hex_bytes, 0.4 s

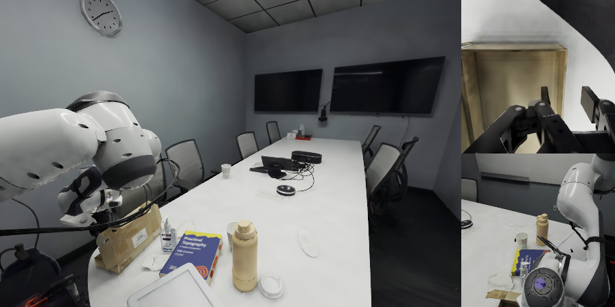R -544 574 659, -2 100 -3, -95 0 31, 39. Camera 653, 0 27 96, 100 1 0

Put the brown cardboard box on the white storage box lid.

7FF8037FD8017FC7EF8DC
